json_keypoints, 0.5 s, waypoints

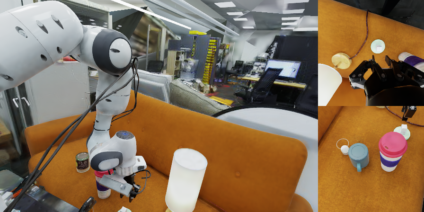R 405 -124 125, 3 -2 -100, 0 100 -2, 46. Camera -60 -426 791, 88 34 -34, 38 -92 8
{"arm": {"points": [402.3, -121.5, 245.1, 405.5, -156.3, 125.8, 405.3, -90.8, 124.6]}}

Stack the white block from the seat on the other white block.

{"arm": {"points": [393.5, -117.6, 263.3, 393.0, -150.7, 143.4, 393.9, -84.9, 143.3]}}
